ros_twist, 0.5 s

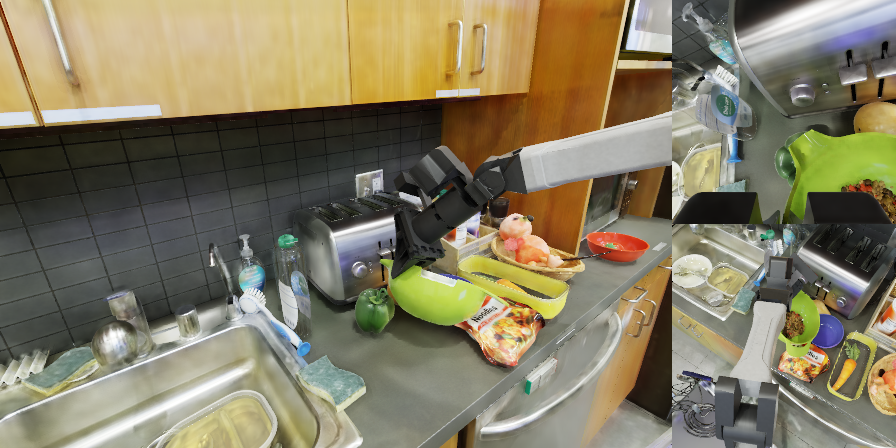R 487 239 162, 68 24 -69, -7 -91 -40, 5. Camera 79 613 469, 80 -49 -34, -54 -84 -7

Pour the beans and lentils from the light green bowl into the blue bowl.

twist: {linear: {x: 0.048, y: -0.104, z: 0.055}, angular: {x: 0.70, y: 0.11, z: 0.01}}
gripper: {position: 0.000}
